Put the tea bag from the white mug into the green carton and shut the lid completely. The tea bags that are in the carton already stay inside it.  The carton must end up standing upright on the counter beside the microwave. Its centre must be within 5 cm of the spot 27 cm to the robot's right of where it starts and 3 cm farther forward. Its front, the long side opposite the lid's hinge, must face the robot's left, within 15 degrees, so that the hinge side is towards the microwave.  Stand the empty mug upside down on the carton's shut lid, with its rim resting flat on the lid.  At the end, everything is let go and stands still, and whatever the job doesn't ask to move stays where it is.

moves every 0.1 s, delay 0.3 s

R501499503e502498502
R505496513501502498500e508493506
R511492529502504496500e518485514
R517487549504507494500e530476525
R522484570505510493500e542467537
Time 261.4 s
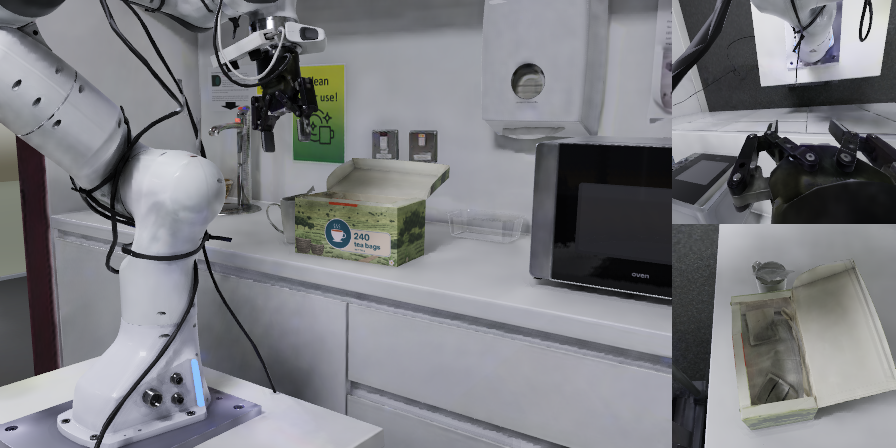C510 R479523536512596476430525567088e399466459

R525485589506512492500e553463551
R527488606506514492500e561462564
R525495619507516492500e566465577
R522503630508517493500e568472587
R515512638510518494500e566481595
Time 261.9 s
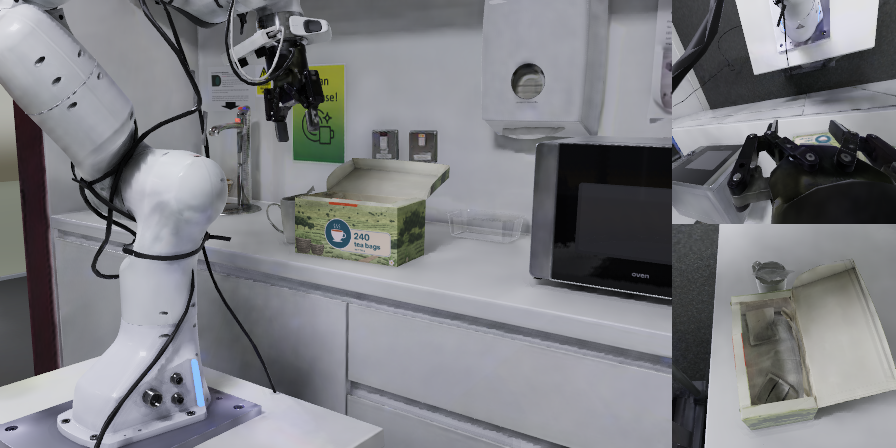C510 R484519555517597483439524575088e408459467

R511511601507513496500e548490573
R505516601507514497500e543498575
R500520605509515498500e539506576
R493526615512516498500e537513581
R486534616511516499500e535519583
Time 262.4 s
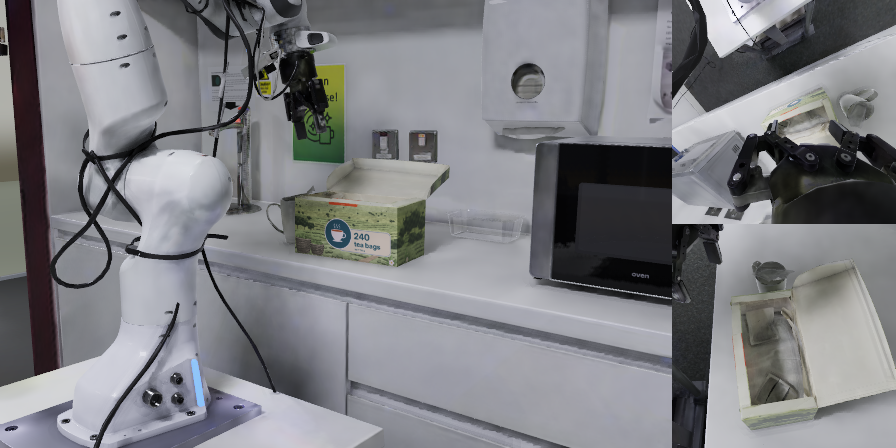C510 R489522597521597491456518588088e428451493

R483539607510515500500e530524580
R484537592509514501500e524526570
R488530573507511501500e517524556
R493519550505508500500e511518538
R499507530503505499500e506511522
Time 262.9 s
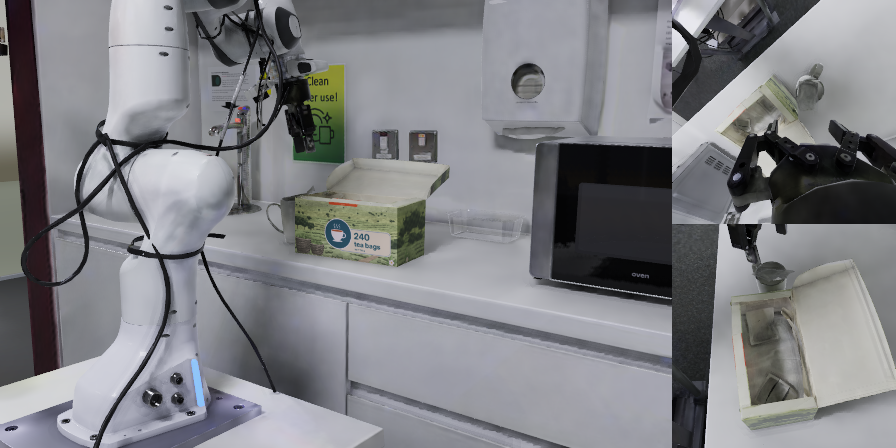C510 R483534635520598500472506596088e439454517

R502499516503503498500
R503495509502502498500
R503494505502502498500
R502496504
R502497503
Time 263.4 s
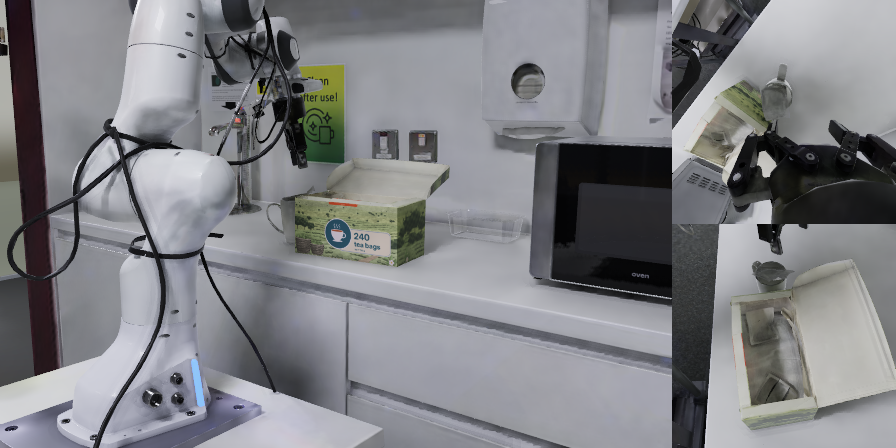C510 R480541649519598503479501598088e443460530

R501498502
R501499502
hold
hold
hold
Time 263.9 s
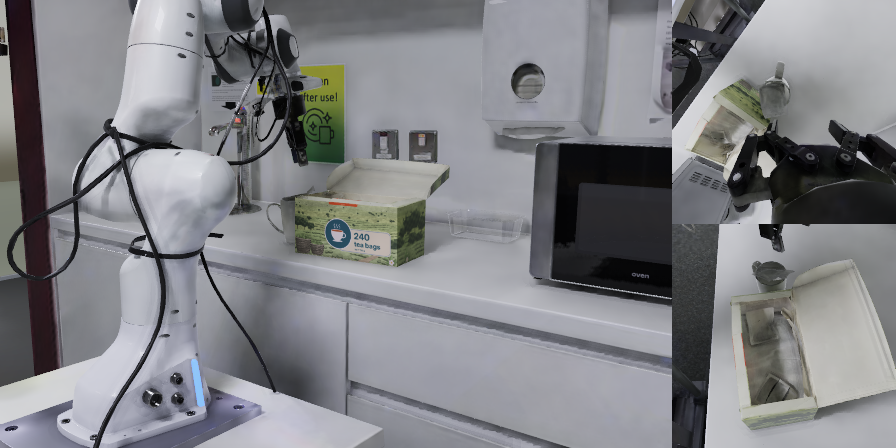C510 R480540650520598504481500598088e443460530

hold
R505507488496506503500
R509513476493512506500
R512518464490517508494
R510520460489519510494
R505514468491515509500
R499517478494509507500
